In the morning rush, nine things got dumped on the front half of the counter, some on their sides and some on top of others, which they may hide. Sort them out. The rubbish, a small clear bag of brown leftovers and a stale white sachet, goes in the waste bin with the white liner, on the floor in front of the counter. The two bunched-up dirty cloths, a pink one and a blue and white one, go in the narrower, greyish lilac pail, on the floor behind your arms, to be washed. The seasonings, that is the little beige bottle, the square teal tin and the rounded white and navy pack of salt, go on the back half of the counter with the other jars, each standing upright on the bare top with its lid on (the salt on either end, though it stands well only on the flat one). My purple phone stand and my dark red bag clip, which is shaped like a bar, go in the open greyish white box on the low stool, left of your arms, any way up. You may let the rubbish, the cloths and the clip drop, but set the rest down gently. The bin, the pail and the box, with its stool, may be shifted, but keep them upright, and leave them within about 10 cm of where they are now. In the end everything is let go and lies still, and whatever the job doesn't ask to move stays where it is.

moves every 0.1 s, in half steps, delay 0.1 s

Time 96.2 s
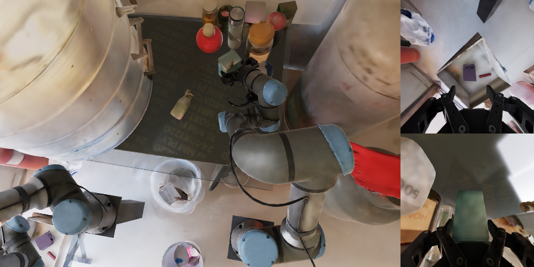C577 R517770381455564563419500442088 L287824199493600494563500423079

R535388453
R535390453
R496406460490502498500
R459420467480502496500
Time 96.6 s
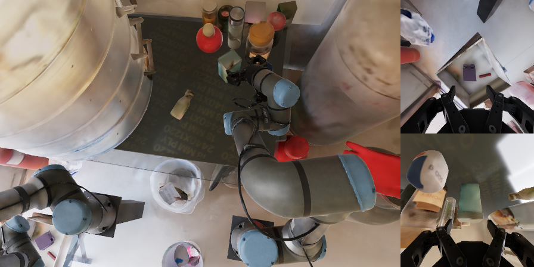C577 R522752373456564563418500442088 L287824199493600494563500423079

R425434475475504495500
R422436479474504493500
R415440478473504491500
R415440478471504492500
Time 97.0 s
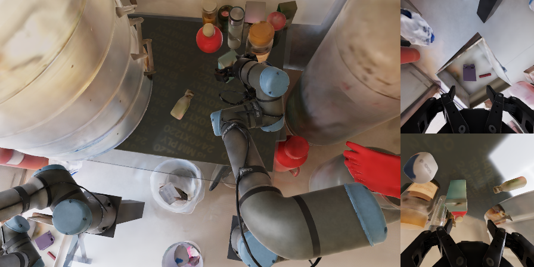C577 R510739368460575553417494445088 L287824199493600494563500423079

R446462487482502496500
R478484496493502499500
hold
hold
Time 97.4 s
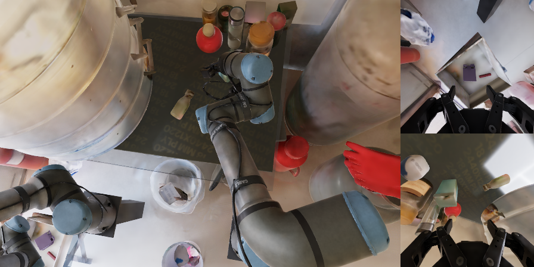C577 R501733366463581545416491446088 L287824199493600494563500423079

hold
R496506500496500500500
R487520500486506503500
R470540502472512507500
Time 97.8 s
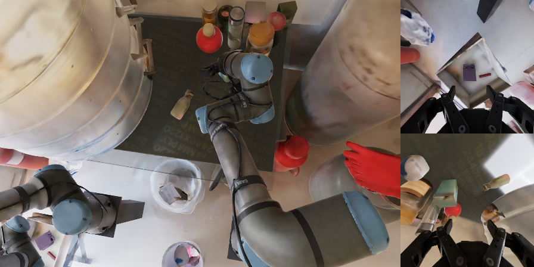C577 R501734366463582544416490447088 L287824199493600494563500423079

R456560502458520510500
R444576499445526510500
R437586491433532509500
R433592482427538505500
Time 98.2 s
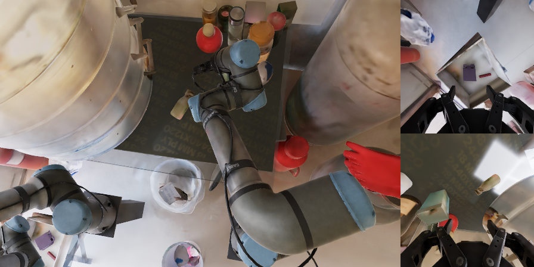C577 R493745366463589525411473464088 L287824199493600494563500423079

R433590473422544501500
R434586466421548495500
R436578461421548490500
R441570458425546484500
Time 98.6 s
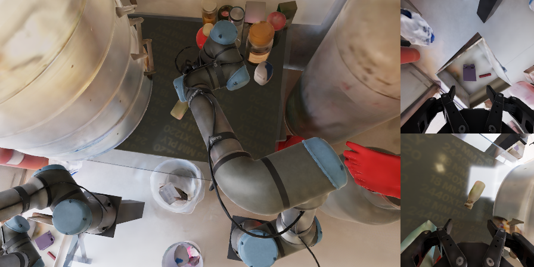C577 R481761361465593489406465507088 L287824199493600494563500423079

R447560457432544480500
R456548457440540479500
R463536462450534480500
R472526471462524483500
